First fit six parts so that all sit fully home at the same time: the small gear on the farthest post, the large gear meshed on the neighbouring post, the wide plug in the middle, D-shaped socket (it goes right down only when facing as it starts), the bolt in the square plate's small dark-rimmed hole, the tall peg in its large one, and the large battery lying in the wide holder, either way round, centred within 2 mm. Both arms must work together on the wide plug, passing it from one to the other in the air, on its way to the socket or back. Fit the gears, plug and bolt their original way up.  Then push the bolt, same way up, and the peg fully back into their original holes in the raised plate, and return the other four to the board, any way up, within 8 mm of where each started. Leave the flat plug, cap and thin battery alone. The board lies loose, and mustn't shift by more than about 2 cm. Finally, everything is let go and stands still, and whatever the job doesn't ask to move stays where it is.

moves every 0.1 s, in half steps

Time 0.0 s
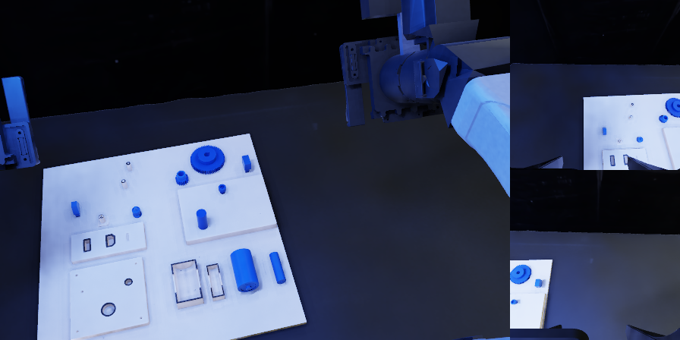C551 R544627377485568572598500521074 L423623355488566574599499516074

L521516515498506500462
L541534528496512501462
L553546536494514501475
L560562542490514500500
L556572541488512499508
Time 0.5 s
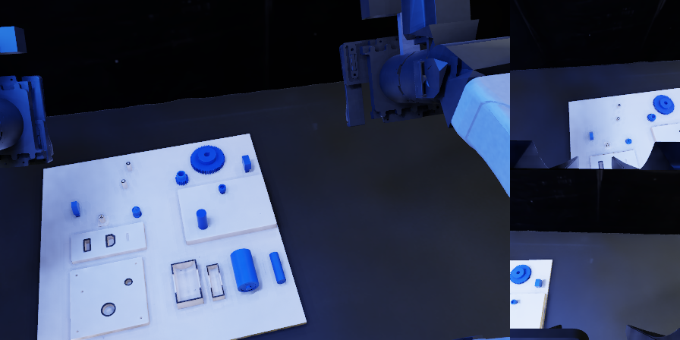C551 R544627377485568572598500521074 L431626360494566575600500508037

L553572538487510501500
L553570538489512502500
L555570539489512502500
L553568538492512500500
L555570537490512500500
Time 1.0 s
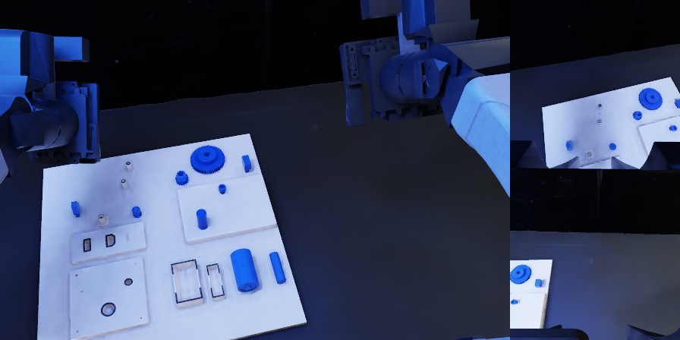C551 R544627377485568572598500521074 L443637368502570571600501497036

L557568537492514500500
L557564537492514500500
L561562540492516500500
L562556544494516501500
L559546546496516501500
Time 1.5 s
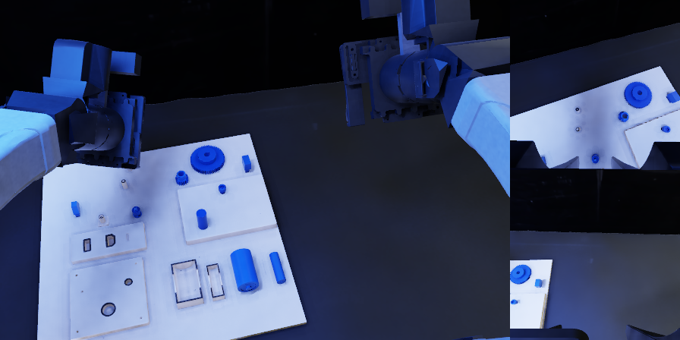C551 R544627377485568572598500521074 L455650375509575565599501486036

L561546546496516499500
L560550544496516501500
L556552541496516501500
L543542528496514499500
L531540519496512499500
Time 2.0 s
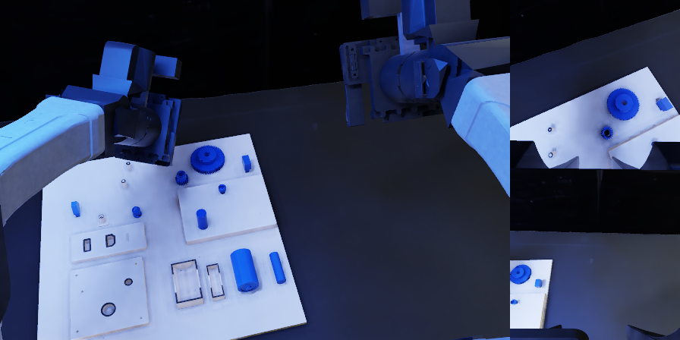C551 R544627377485568572598500521074 L464658383513577562598501478036

L523536515498510500500
L523538515498508500500
L524538511498508500500
L523536509498508500500
L519530508498508500500
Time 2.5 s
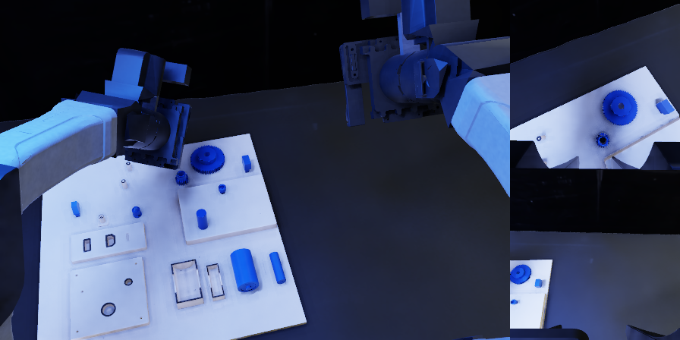C551 R544627377485568572598500521074 L467663385515577562597501476036

L517530508498508500500
L517532506496508499500
L518532504496508499500
L518528504496508499500
L514522501498506500500
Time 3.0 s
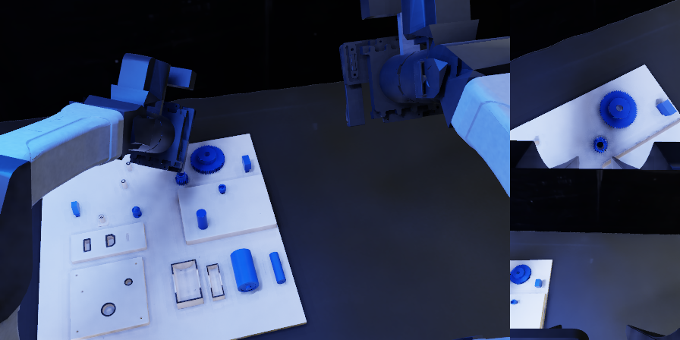C551 R544627377485568572598500521074 L468666386516578561597500474036

L512516501
L510514500
L509516498
L509516498496504501500
L509516498496504501500
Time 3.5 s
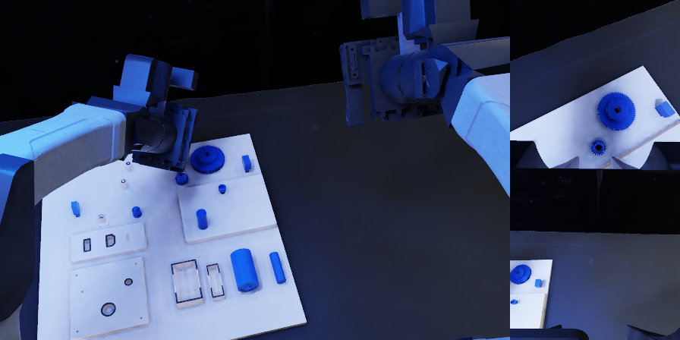C551 R544627377485568572598500521074 L469667386517577561596500473036

L505514497
L502506498
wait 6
L500512502
L503520507
L502526509
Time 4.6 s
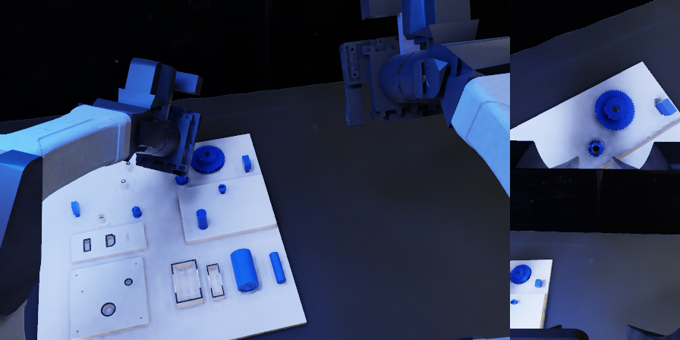C551 R544627377485568572598500521074 L470670386517579559596500472036

L503524513
L505516515
L505508515
L505508513
L504508511
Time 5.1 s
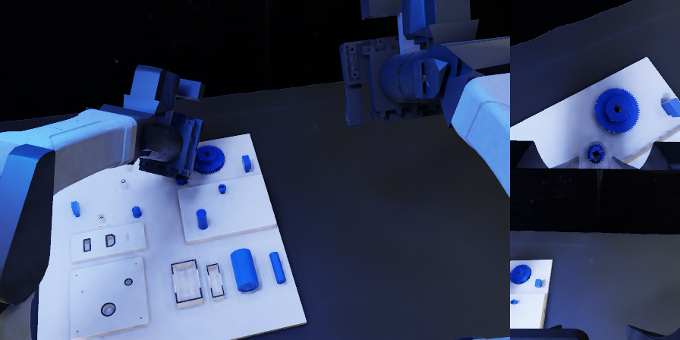C551 R544627377485568572598500521074 L470673387517579558596500472036

L504512509
L503512505
L502510502
L500510500
L500510498
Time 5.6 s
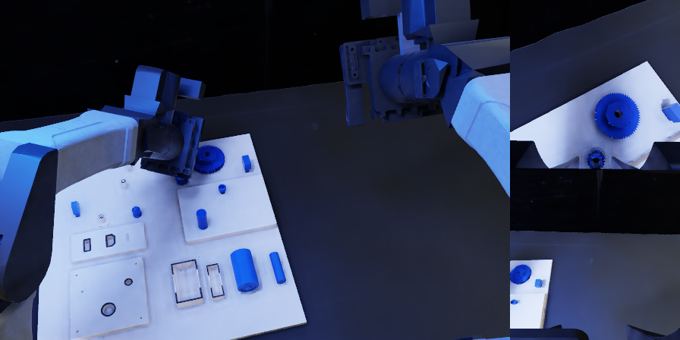C551 R544627377485568572598500521074 L470674389517578560596500472036

L500510498
L499510496
L499510496
L499510494
L499508494
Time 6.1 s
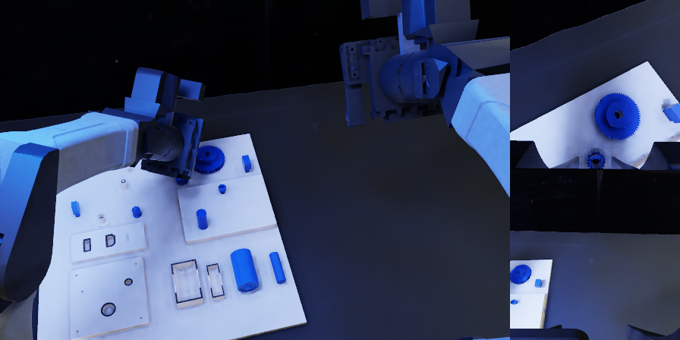C551 R544627377485568572598500521074 L471674389517578560596500472036

L499504496
hold
hold
hold
L498500500500498500463
L500500500500498500463
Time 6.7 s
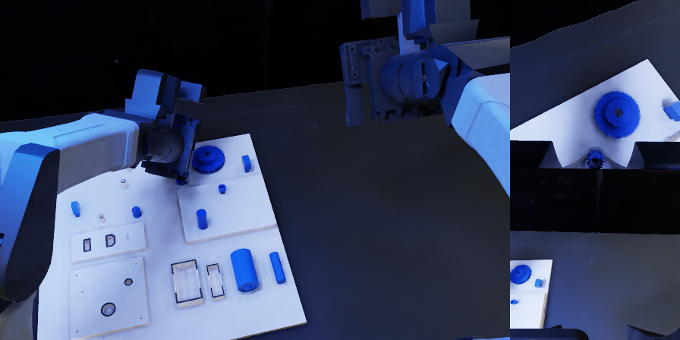C551 R544627377485568572598500521074 L471675388517578560596500472022

L500500500500500500477
L500500500500500500488
L500500500500500500488
L500500500500500500488
L500488500
L500476500
L500466500
L500454500
L483428504502496500490
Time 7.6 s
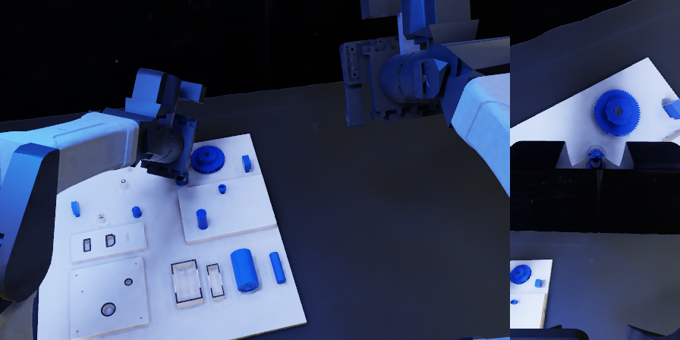C551 R544627377485568572598500521074 L470675388517579559596500472012

L467400511506492499490
L441402518513486499490
L417412523519480496490
L418436519517480498490
L419462515515480497490
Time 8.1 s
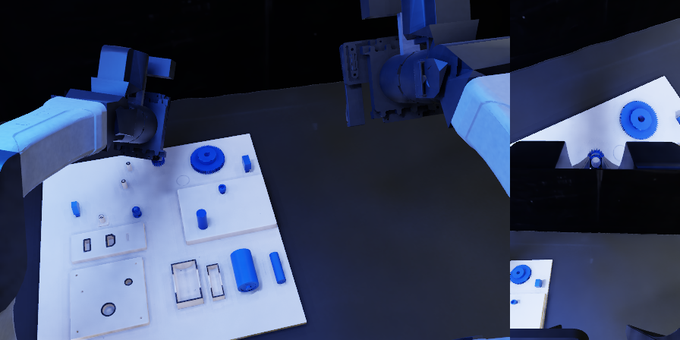C551 R544627377485568572598500521074 L460664391512576564598500481012

L433476514513484497490
L439476515515486497490
L453468516517488498490
L461468518517490498490
L473472519517492498490
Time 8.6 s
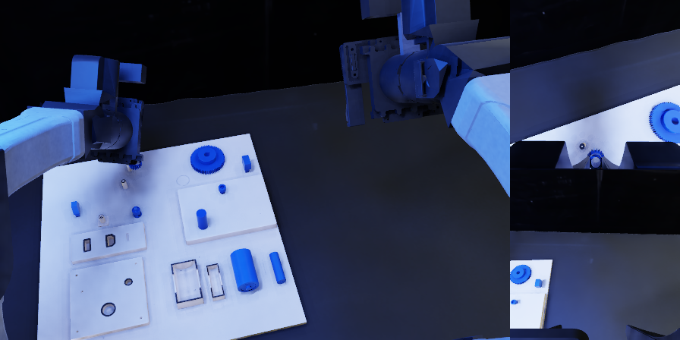C551 R544627377485568572598500521074 L450667391508574567599500488012

L478476518515494497490
L478480516513494497490
L479482514513494499490
L481484512511494498490
L486486509511496498490
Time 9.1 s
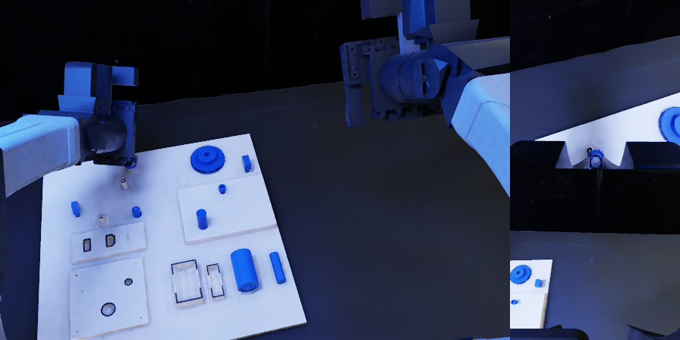C551 R544627377485568572598500521074 L448668392506572569600500490012

L488486510509496498490
L490488510509496498490
L490486510506496499490
L490486508506496499490
L490486506
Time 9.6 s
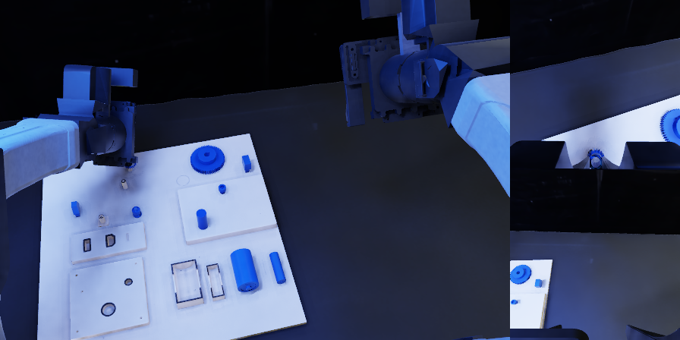C551 R544627377485568572598500521074 L448669393506571571600500491012

L491488504
L491488504
L491488502
L493488503
L495488503
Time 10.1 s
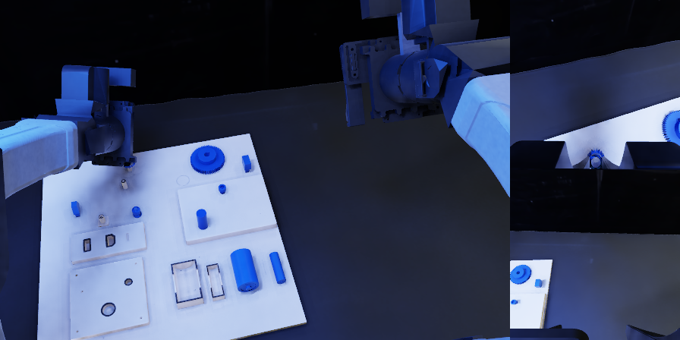C551 R544627377485568572598500521074 L447669393506570571600500492012

L498488502
L500490502
L500490502
L500490502
L500492502
L498496502
